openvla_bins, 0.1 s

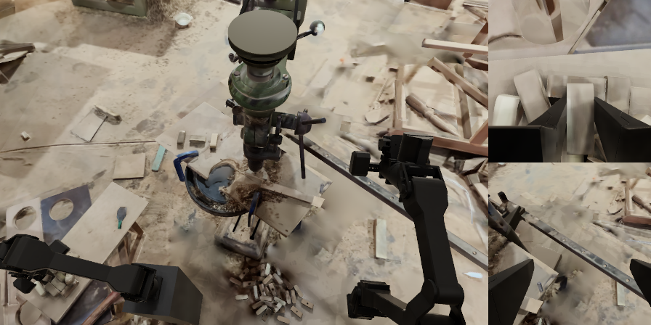R 369 -12 828, 5 -29 95, 100 7 -3, 86. L -732 386 1122, -32 29 90, 55 -72 43, 19. Camera 979, 1 -51 -86

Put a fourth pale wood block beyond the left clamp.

128 128 128 128 128 128 255 127 127 124 128 128 128 0
